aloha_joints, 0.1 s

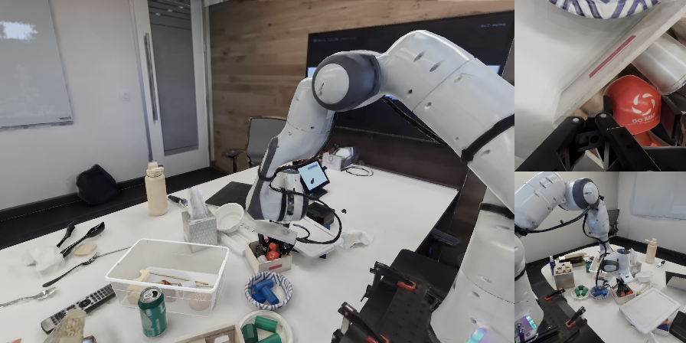R joints 3 53 -7 -115 45 170 22, 551 -83 38, 9 4 -100, 92 38 10, 47. Camera 79 545 657, 63 -70 -35, -74 -68 3
[0.045, 0.931, -0.115, -2.000, 0.782, 2.974, 0.379, 0.54]

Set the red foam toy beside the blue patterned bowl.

[0.050, 0.919, -0.118, -2.010, 0.781, 2.971, 0.381, 0.08]
